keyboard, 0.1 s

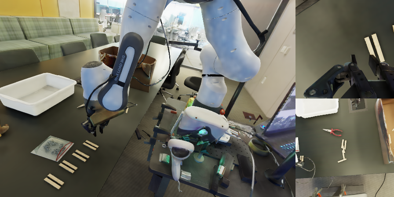R -157 530 511, 3 100 2, -72 4 -69, 27. Camera 599, 8 51 86, 99 -16 0

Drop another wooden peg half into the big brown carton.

> d5 w14 e2 x1
